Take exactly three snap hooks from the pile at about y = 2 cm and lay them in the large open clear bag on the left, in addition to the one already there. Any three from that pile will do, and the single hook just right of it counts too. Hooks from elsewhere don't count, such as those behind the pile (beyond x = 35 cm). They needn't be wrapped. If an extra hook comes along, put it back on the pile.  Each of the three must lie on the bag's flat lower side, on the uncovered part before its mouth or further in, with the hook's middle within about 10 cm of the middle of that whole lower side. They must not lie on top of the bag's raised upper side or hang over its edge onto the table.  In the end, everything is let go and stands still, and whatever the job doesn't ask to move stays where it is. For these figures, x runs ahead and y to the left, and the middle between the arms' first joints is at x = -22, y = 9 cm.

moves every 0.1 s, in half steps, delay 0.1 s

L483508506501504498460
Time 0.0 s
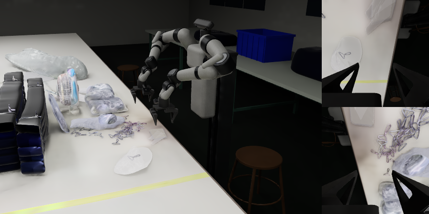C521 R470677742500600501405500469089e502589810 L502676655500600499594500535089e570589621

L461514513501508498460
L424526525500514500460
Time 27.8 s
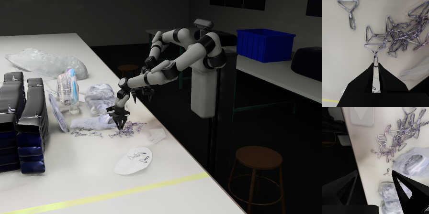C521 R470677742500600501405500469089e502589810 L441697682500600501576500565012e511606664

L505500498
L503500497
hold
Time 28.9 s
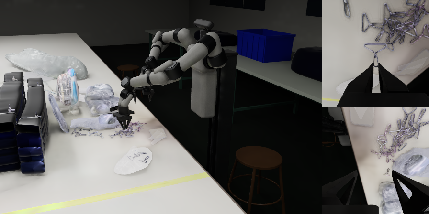C521 R470677742500600501405500469089e502589810 L452694674502600502571497570012e518604651

L583490375497478503490
L585496376499478502490
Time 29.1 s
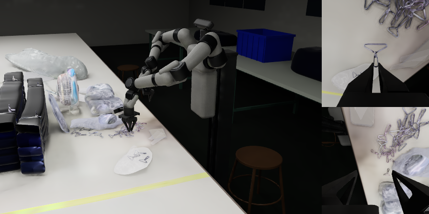C521 R470677742500600501405500469089e502589810 L460692663501600501566498575012e526602641

L590502380497478501490
L583502388497478501490
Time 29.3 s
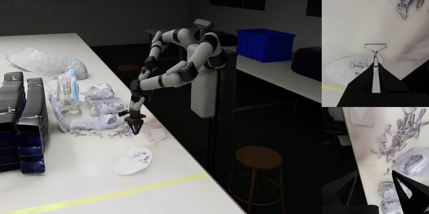C521 R470677742500600501405500469089e502589810 L470693651502600501560498580012e534600634

L577500398499480502490
L556500420499486504490
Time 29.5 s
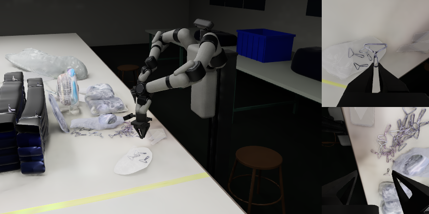C521 R470677742500600501405500469089e502589810 L476693644503600501556498583012e540599630

L540500440497490503490
L517502477
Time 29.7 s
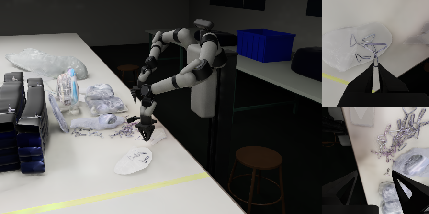C521 R470677742500600501405500469089e502589810 L481692636502600501552498586012e546597627

L503500497
L495500502
